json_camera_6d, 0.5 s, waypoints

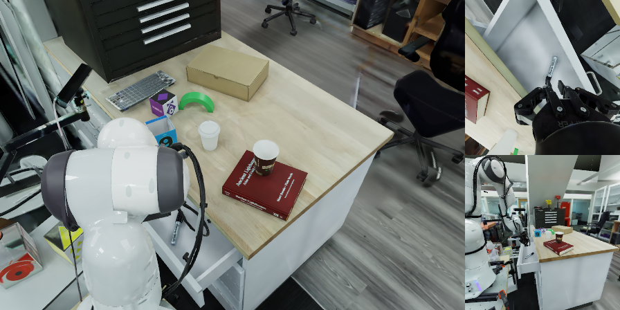R -230 195 1200, 24 54 80, -96 24 13, 24. Camera 1017, 0 -66 -75
{"arm": {"position": [-0.230, 0.195, 1.200], "rotation": [0.119, 0.806, -0.579, -0.963, 0.236, 0.131], "gripper": 0.024}}

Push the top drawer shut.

{"arm": {"position": [-0.315, 0.236, 1.149], "rotation": [0.436, 0.746, -0.504, -0.852, 0.522, 0.035], "gripper": 0.025}}
